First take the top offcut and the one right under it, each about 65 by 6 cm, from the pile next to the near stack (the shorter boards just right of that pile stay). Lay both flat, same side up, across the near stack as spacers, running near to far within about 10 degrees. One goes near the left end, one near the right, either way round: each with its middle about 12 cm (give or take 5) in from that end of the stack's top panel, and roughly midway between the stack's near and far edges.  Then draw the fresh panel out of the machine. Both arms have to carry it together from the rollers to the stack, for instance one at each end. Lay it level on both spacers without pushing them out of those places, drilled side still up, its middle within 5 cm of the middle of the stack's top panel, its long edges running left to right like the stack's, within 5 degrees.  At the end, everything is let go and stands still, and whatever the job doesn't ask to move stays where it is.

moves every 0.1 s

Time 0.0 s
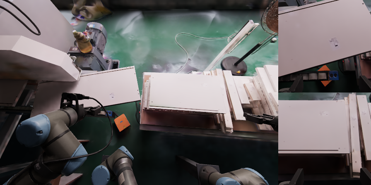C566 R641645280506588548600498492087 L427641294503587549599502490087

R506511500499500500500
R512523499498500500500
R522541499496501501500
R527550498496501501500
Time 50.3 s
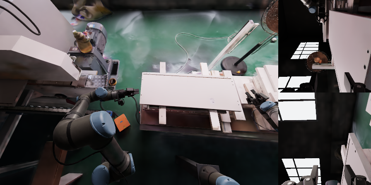C566 R714705339465500594499600500045 L491707345599504515496600499046

hold
hold
hold
hold
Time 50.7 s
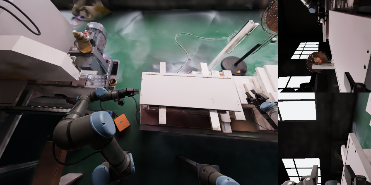C566 R714705339465500594499600500045 L491707345599504515496600499046

done
